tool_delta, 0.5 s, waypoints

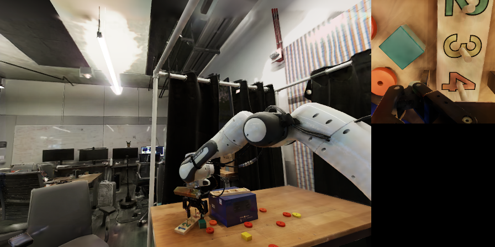R 34 388 854, 0 100 0, -82 0 58, 74. Camera 392, 1 -14 99, 100 4 0

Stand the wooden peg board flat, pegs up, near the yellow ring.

R501498495500501499500
